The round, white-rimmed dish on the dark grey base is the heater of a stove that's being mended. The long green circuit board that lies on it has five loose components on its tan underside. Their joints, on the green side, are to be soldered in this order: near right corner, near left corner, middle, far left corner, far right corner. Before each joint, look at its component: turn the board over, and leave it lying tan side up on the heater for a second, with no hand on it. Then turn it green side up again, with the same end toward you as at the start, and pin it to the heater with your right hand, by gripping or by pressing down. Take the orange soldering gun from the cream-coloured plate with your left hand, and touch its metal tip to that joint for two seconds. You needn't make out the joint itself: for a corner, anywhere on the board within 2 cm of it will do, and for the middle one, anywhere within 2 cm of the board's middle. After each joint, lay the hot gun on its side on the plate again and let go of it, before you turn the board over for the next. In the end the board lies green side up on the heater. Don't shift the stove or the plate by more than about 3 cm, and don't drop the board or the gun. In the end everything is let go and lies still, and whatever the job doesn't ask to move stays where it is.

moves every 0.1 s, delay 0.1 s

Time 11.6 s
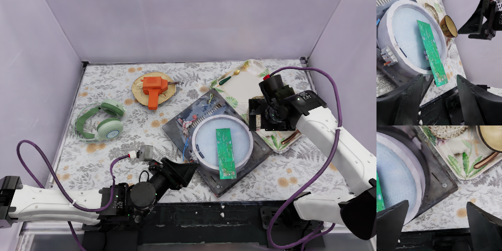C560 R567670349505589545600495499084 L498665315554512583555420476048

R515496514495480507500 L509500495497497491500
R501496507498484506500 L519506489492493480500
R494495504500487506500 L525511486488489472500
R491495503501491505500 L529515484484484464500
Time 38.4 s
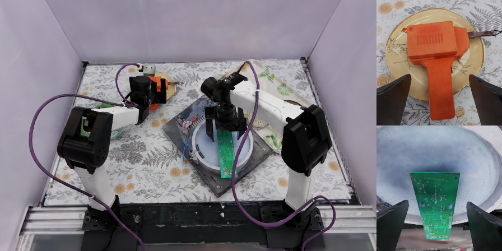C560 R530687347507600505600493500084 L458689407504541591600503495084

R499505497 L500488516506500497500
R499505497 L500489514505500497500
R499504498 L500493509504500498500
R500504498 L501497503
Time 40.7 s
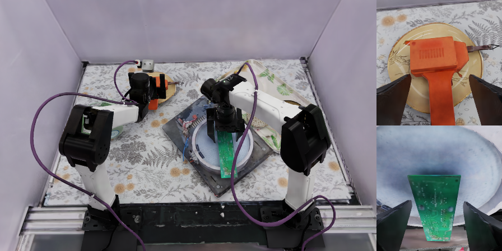C560 R530688347507600504600493499054 L457687412504536593600501495084

R498499501500500500487 L498530506
R499499501500500500487 L498527506
R498499501500500500487 L498523506
R498499502 L497513504
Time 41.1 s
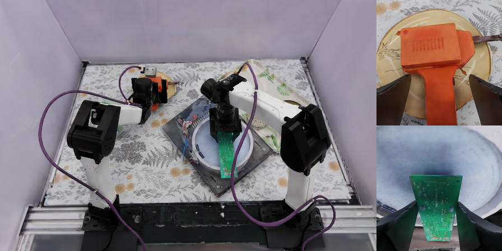C560 R530688347507600504600493499054 L458698413504539592600502495084

R498499502 L497507503503499500500
R498500502 L496501501
R498501502 L496500500
R498501502 L497500499
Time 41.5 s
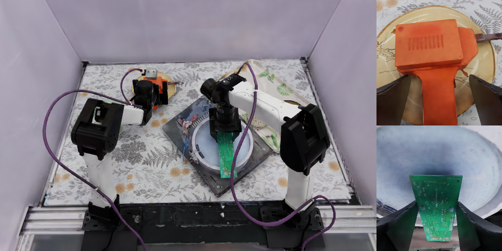C560 R530688347507600504600493499054 L458699414504538592600502495084

L497500499
L497500499
L497500500
L497500499
L497500500
L497501500
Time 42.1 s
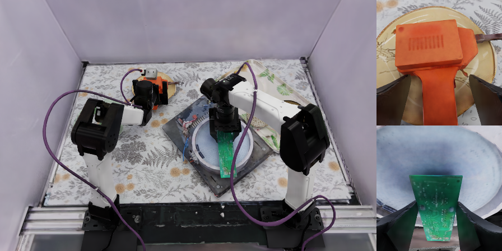C560 R530688347507600504600493499054 L458699414504537593600501495084

L497501500
L498501499
L498501500
L498501499
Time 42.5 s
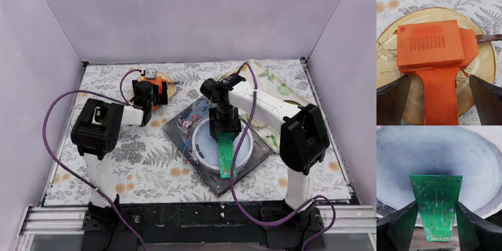C560 R530688347507600503600493499054 L457699414504536593600501495084

hold
hold
hold
hold
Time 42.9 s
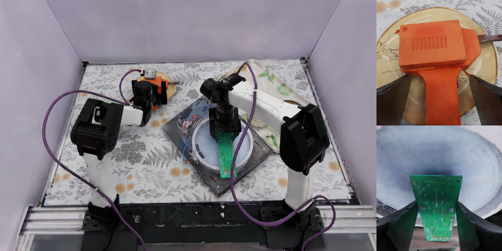C560 R530688347507600503600493499054 L457699414503536593600501496084

hold
L501501499499500500460
L501501499499500500460
L501501500499500500460
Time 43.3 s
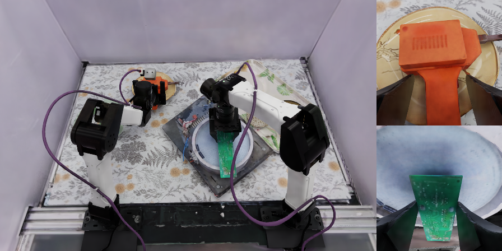C560 R530688347507600503600493499054 L456699414503536593600502496067

L502501500499501499460
L502501499499501499460
L502501499499501500460
L502501500
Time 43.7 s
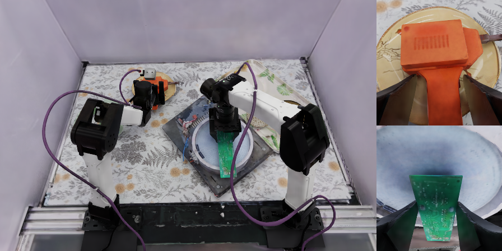C560 R530688347507600503600493499054 L456699414503536593600502496067

hold
L502489502
L502477505
L503453507
L503431508
L502420506503500499490
L502410506508500498490
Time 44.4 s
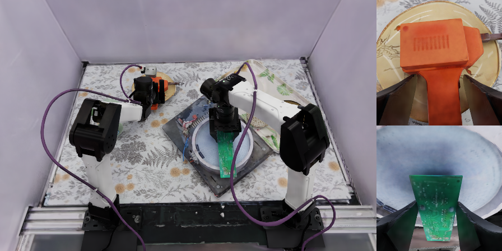C560 R530688347507600503600493499054 L457698412502549587600504495067

L503413511514500497490
L504415519519500496490
L505416525523500495490
L506416528524500494490
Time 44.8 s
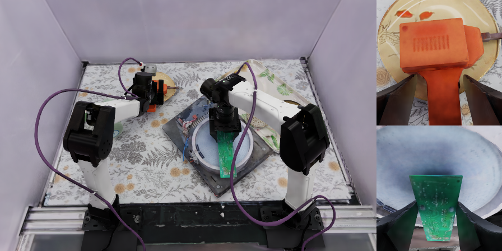C560 R530688347507600503600493499054 L456697408502557582600505494067

L506417529525499494490
L506417529525499494490
L506418529525499494490
L506420528525499495490
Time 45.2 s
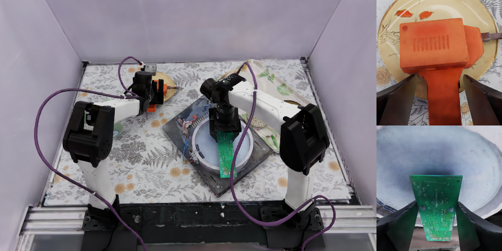C560 R530688347507600504600493499054 L456695408502557582600505494067

L505428526524499495490
L504443521520499496490
L502465516515499497490
L501485512509499498490
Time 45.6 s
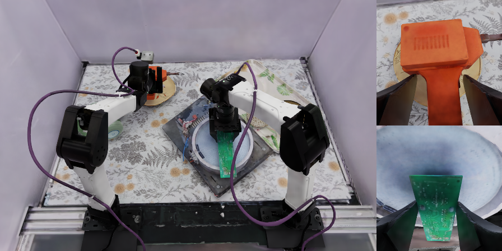C560 R530688347507600504600493499054 L457677413504542591600502495067

L500498508505499499490
L500502506503499500490
L501503506503500500490
L501504505
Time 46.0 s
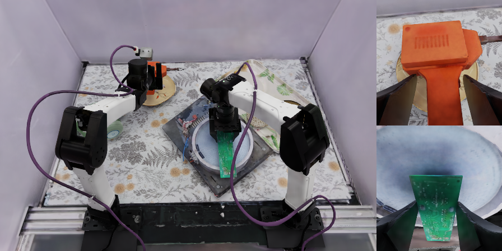C560 R530688347507600504600493499054 L457675414503539592600501496067

L500506503
L501509501
L501511500
L501511500
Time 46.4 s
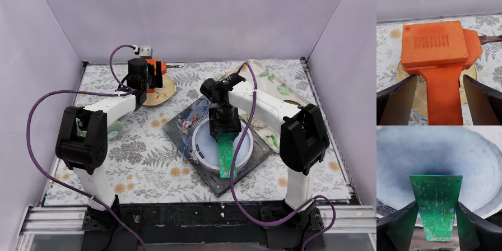C560 R530688347507600504600493499054 L457674415503537593600501496067

L500508499
L500503499
hold
hold
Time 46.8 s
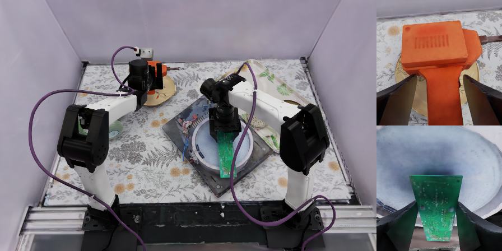C560 R530688347507600504600493499054 L457677416503538592600502496067

hold
hold
L500498500
L500496500
L501495501
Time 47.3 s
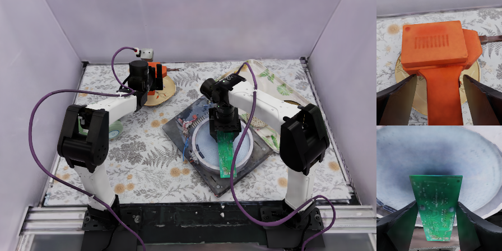C560 R530688347507600504600493499054 L457678415503539592600502496067

L501495501
R501500500 L502494494
R501499500 L502492488502501500490
L504488469502502503490
L505479452503503505490
L509464434506505506490
L512453427508506507490
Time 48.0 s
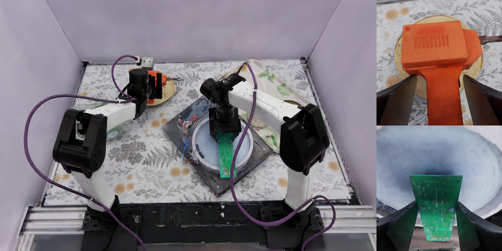C560 R530688347507600504600493499054 L457681402504543590600506492067

L509452423509506508490
L504460421507505510490
L495474419504505513490
L489487417500504516490
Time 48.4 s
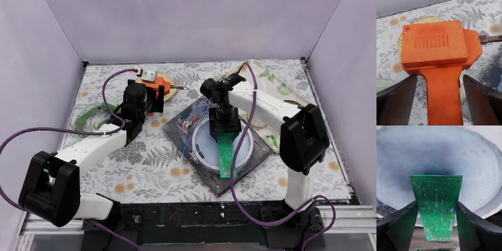C560 R530688347507600504600493499054 L463663378513530595598512483067

L483494416499505518490
L479497416498505520490
L485495418500508524490
L492495420502510527490
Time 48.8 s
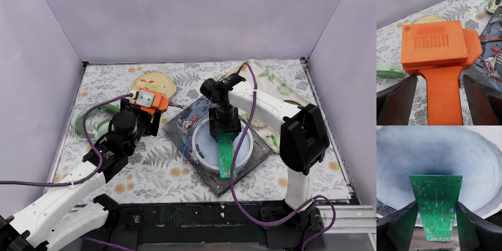C560 R530688347507600504600493499054 L462654352521524595594524474067

L516498435504515531490
L535503449505517533490
L549508466505515531490
L556506474506513526490
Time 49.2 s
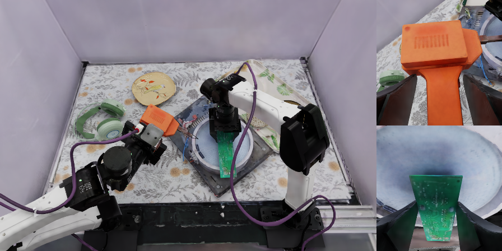C560 R530688347507600504600493499054 L475651330543521588577543452067

L555499480506511518490
L553491483507509509490
L546483487507506502490
L543483490507503500490
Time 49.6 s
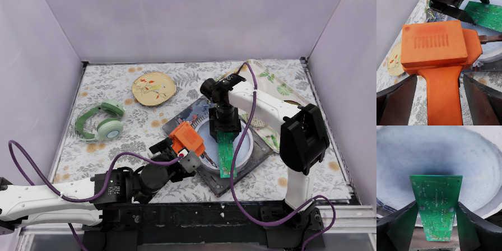C560 R530688347507600504600493499054 L494656322556527578558555439067

L535488493505501501490
L529492496504499502490
L519493499504498502490
L512493501504497502490
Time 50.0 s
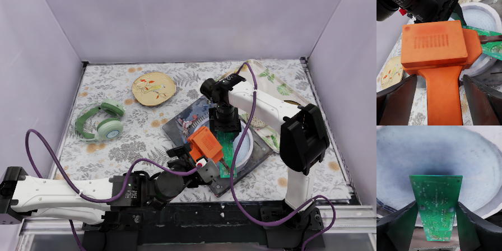C560 R530688347507600504600493499054 L505656318562525574554555437067

L506492503504496502490
L502492504503495503490
L500494504503495504490
L499495504503495504490
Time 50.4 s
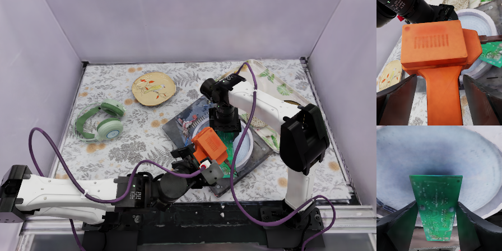C560 R530688347507600504600493499054 L507655318563523574555555436067

L499495504503495504490
L499495504503494504490
L499496504503495504490
L497498504502496504490
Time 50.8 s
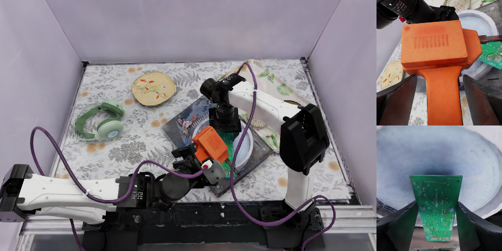C560 R530688347507600504600493499054 L508654318561522576556556438067

L495501503501497504490
L494504502500498504490
L496505501500499503490
L498505500
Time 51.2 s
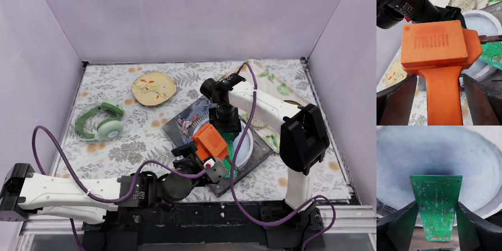C560 R530688347507600504600493499054 L507653319559523578556558441067

L499504500
L500503500
R499500500 L500503500
R500501500 L500502500
L500503500
L500502500
L500502500
L500502500
L500503500
L500502499
L500502499
L500502499
L500502500
R500502499 L500502499
R500502499 L500502499
R500502499 L500502499
R500502500 L500502500
R500502499 L500502500
R500502500 L500502500
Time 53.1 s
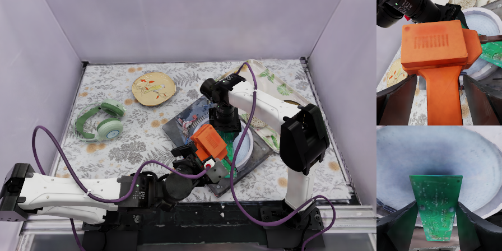C560 R530688347507600504600493499054 L507654319559523578556558441067

R500502500
R500502500
R500502499
R500502500
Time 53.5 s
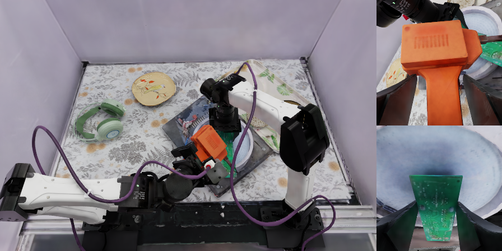C560 R530688347507600504600493499054 L507654318559524577555558440067

R500502500
R500502500 L500500502500500500490
R500502499 L499502503500500501490
R500502499 L498504505
R500502500 L497505507500500502490
R500502499 L497504506
R500502500 L499500504
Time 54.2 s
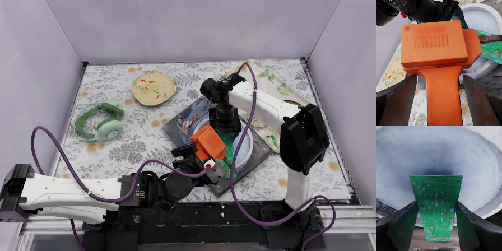C560 R530688347507600504600493499054 L506656320558525577554559440067

R500502500 L500498502
R500502499 L500497501
R500502500 L500497501
R500502500 L500497502
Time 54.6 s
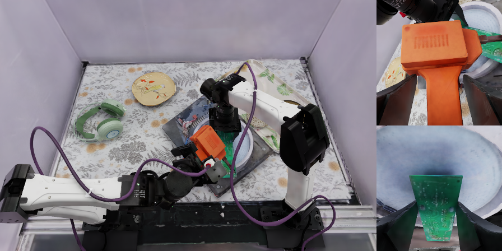C560 R530688347507600504600493499054 L506656320559526577553559439067

R500502499 L500497502
R500502499 L500497501
R500502500 L500497501
R500502500 L501499501500500500490
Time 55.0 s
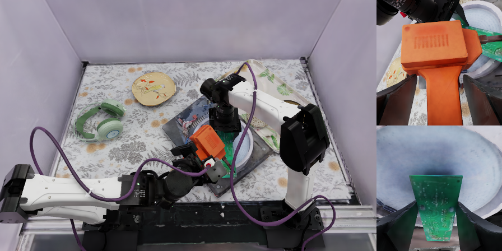C560 R530688347507600504600493499054 L506656320559526577553560440067

R500502499 L501501501
R500502500 L502505502500499502490
R500502500 L503509502500500504490
R500502499 L504511502500500504490
R500502500 L504513502499500505490
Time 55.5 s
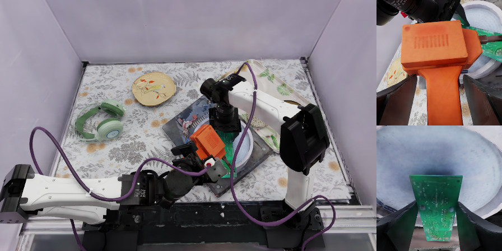C560 R530688347507600504600493499054 L506657321558526577553560440067

R500502499 L504514501499500505490
R500502500 L503513500499500506490
R500502500 L502511500499500505490
R500502500 L501509500500500504490
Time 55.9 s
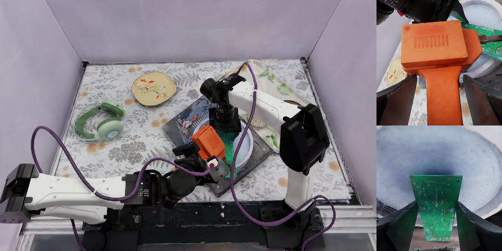C560 R530688347507600504600493499054 L507659321557528577551562440067

R500502499 L500507500500500503490
R500502500 L500506500
R500502499 L500506500
R500502499 L500506500
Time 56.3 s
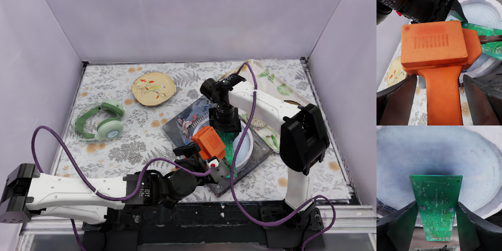C560 R530688347507600504600493499054 L507659321557528577550562440067

R500502500 L500506500
R500502500 L500506500
R500502499 L499504500
R500502500 L499502500
R500502500
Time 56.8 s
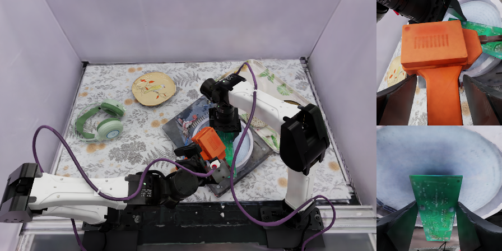C560 R530688347507600504600493499054 L507661321557529577549563440067

R500502499
R500502499
R500502499
R500502500
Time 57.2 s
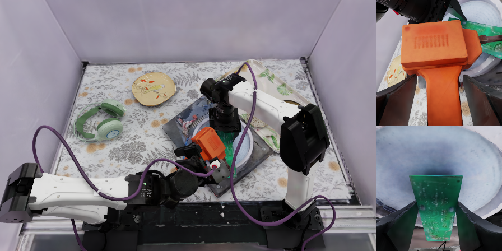C560 R530688347507600504600493499054 L507661321557529577549563440067

R500502500
R500502500
R500502500
R500502500
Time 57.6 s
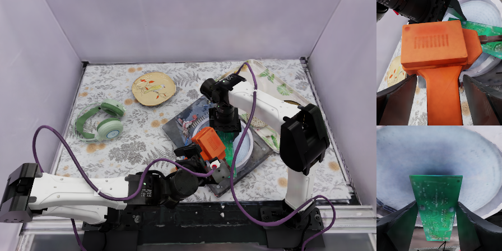C560 R530688347507600504600493499054 L507661321557529577549563440067

R500502500
R500502499
R500502500
R500502499
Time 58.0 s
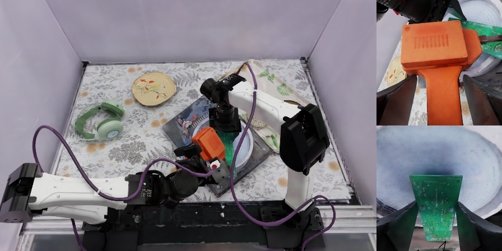C560 R530688347507600504600493499054 L507661321557529577549563440067

R500502499
R500502499
R500502500
R500502500 L500501500
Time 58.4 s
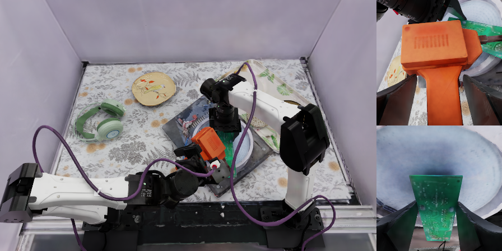C560 R530688347507600504600493499054 L507661321557530577549563440067

R500502499
R501502500
R500502500
R500502500
R500502499
R500502499
R500502500
R500502500
R500502500
R500502500
R500502500
R500502500
R500502500
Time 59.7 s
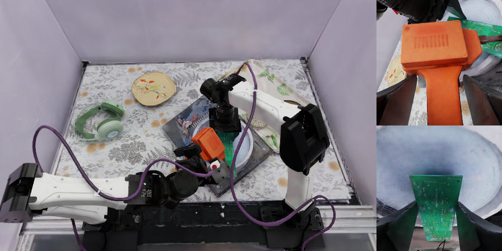C560 R530688347507600504600493499054 L507661321557530577549563440067

R500502500
R500502500
R500502500
R500502500
